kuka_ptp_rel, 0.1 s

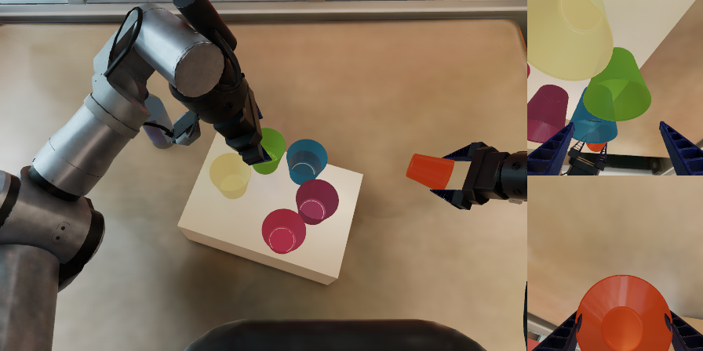R joints -32 -50 0 -52 -80 72 -4, 457 -401 74, 36 36 -86, -89 40 -20, 78. L joints -75 31 -35 -71 74 91 -57, 471 0 242, 5 -34 -94, 99 17 -1, 88. Camera 147 3 850, 38 -1 -93, -2 -100 0

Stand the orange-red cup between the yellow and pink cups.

R: PTP_REL {A1 0.01, A2 -0.02, A3 -0.01, A4 0.02, A5 0.00, A6 0.00, A7 -0.05}
R: GRIP(36.6)
L: PTP_REL {A1 -0.01, A2 0.10, A3 -0.05, A4 -0.15, A5 0.16, A6 0.00, A7 -0.10}
L: GRIP(89.2)
